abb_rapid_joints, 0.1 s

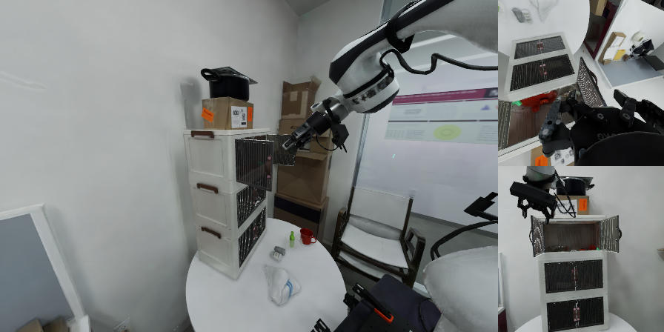R joints -25 -34 6 -135 51 111 -59, 467 15 743, 47 55 -69, -49 81 32, 87. Camera 71 404 831, 84 -48 -26, -50 -87 -2
MoveAbsJ [-25.1,-34.2,6.0,-135.3,51.2,110.9,-59.2], vmax, fine, tool0;
g_MoveTo 86.8;

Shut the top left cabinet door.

MoveAbsJ [-22.1,-38.0,6.8,-138.8,51.9,114.9,-70.2], vmax, fine, tool0;
g_MoveTo 86.6;
